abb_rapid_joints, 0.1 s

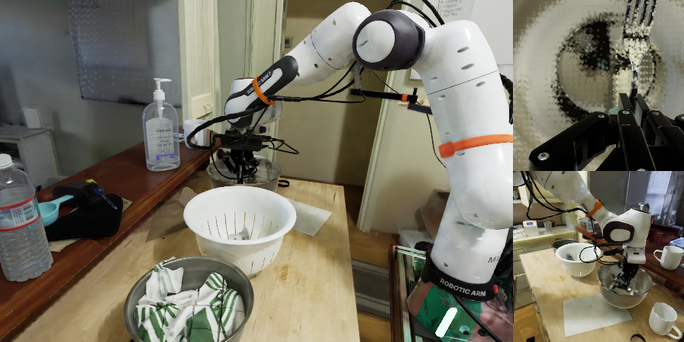R joints -14 28 -7 -102 5 131 52, 620 -217 84, 0 2 -100, 97 25 1, 10. Camera 221 636 511, 34 -86 -38, -92 -39 5
MoveAbsJ [-13.7,28.0,-6.7,-102.2,4.8,130.6,52.3], vmax, fine, tool0;
g_MoveTo 9.9;

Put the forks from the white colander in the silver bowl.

MoveAbsJ [-13.9,29.1,-6.0,-103.6,5.3,134.2,50.7], vmax, fine, tool0;
g_MoveTo 0.3;
